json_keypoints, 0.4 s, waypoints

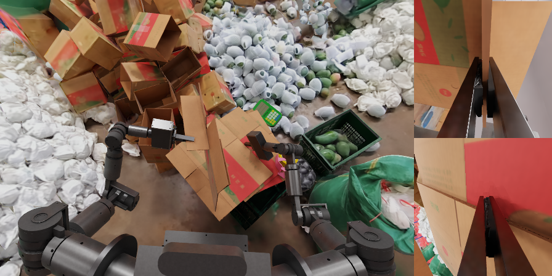R 659 -209 759, 47 46 -75, -54 -53 -66, 0. L 473 85 1112, -2 -98 -17, 4 -17 98, 3. Camera -32 -8 2031, 49 2 -87, 6 -100 1
{"right": {"points": [603.6, -264.3, 849.5, 664.7, -203.4, 765.6, 654.0, -214.0, 752.4]}, "left": {"points": [475.0, 203.6, 1133.1, 473.0, 83.5, 1123.7, 472.1, 87.4, 1101.2]}}

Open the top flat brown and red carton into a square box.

{"right": {"points": [598.5, -256.9, 850.7, 659.5, -196.1, 766.5, 648.7, -206.7, 753.4]}, "left": {"points": [475.2, 203.6, 1133.4, 473.2, 83.7, 1122.4, 472.4, 87.2, 1102.8]}}
